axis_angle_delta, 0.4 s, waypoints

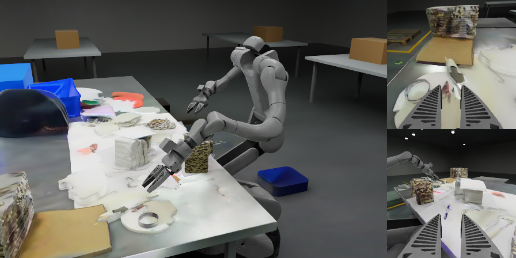R 232 -355 147, 68 68 -28, 71 -71 -1, 46. L 704 415 98, 78 15 -60, 15 -99 -5, 45. Camera 965 1685 821, -32 -88 -34, -94 34 0

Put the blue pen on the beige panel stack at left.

right gripper: 4.6
left position: -4.6 -10.1 6.0; rotation: 0.32 0.56 -0.76 28.6; gripper: 4.6
